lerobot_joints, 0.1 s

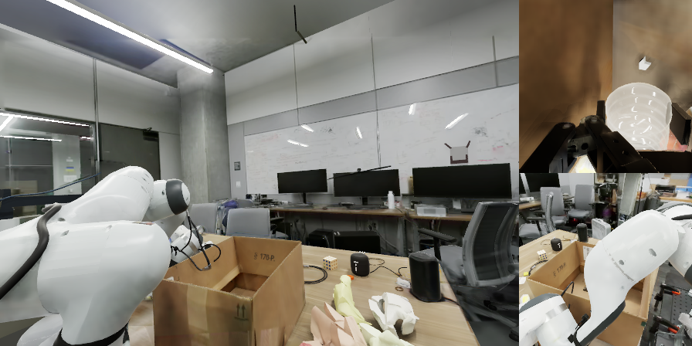R joints 47 66 -11 -70 -35 132 55, 652 389 38, 42 -40 -82, -15 86 -50, 58. Camera -91 -386 538, 82 57 3, 57 -82 -6
{"j1.pos": 46.5, "j2.pos": 66.1, "j3.pos": -11.3, "j4.pos": -69.9, "j5.pos": -35.1, "j6.pos": 132.4, "j7.pos": 55.0, "grip.pos": 69}

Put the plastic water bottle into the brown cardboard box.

{"j1.pos": 46.8, "j2.pos": 60.3, "j3.pos": -11.1, "j4.pos": -73.6, "j5.pos": -34.9, "j6.pos": 131.1, "j7.pos": 53.4, "grip.pos": 22}
